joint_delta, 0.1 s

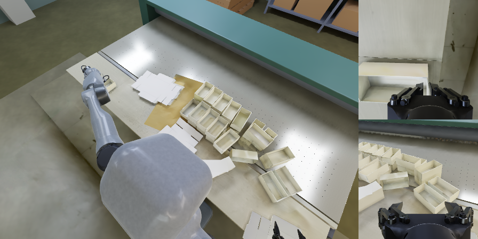R joints 43 -54 -65 124 56 -34 -52, 298 -442 260, 75 33 -57, 39 -92 -1, 89. L joints 149 21 -29 -23 -26 -36 24, 246 967 42, 2 40 -92, -100 -4 -4, 15. Camera 14 -103 1092, 39 34 -86, 67 -75 0

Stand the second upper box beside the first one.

L494499501498502500502501
